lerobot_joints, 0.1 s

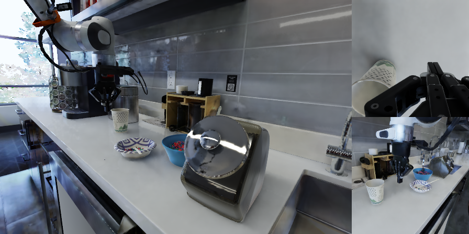R joints 2 1 16 -124 0 127 -55, 517 170 139, 2 3 -100, -95 31 -1, 4. Camera -6 -442 280, 86 46 -22, 48 -88 3
{"j1.pos": 1.7, "j2.pos": 0.8, "j3.pos": 16.2, "j4.pos": -124.1, "j5.pos": 0.0, "j6.pos": 126.8, "j7.pos": -55.0, "grip.pos": 4}

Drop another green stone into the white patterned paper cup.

{"j1.pos": 2.8, "j2.pos": 10.1, "j3.pos": 16.1, "j4.pos": -110.8, "j5.pos": -4.0, "j6.pos": 120.6, "j7.pos": -50.7, "grip.pos": 0}
